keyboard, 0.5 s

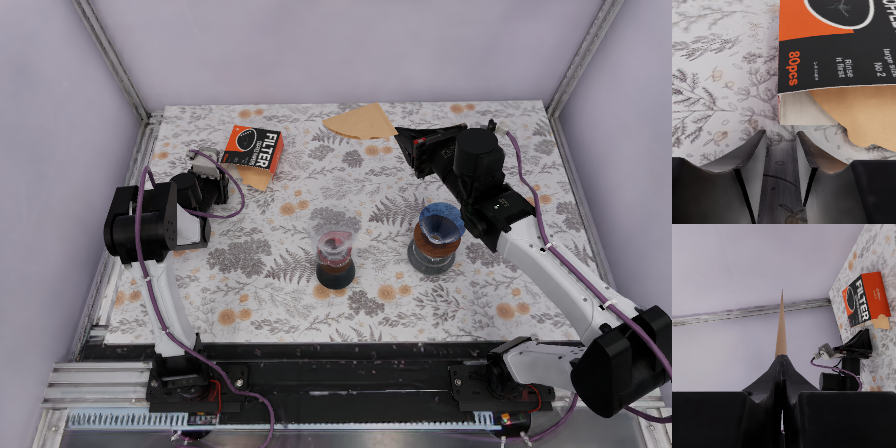R 108 616 556, -35 18 92, 7 98 -17, 0. L -315 933 690, 15 26 96, 98 6 -16, 26. Camera 953, -1 86 51, 100 2 0

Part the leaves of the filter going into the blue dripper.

L> d2 r120 s14 e1 x1
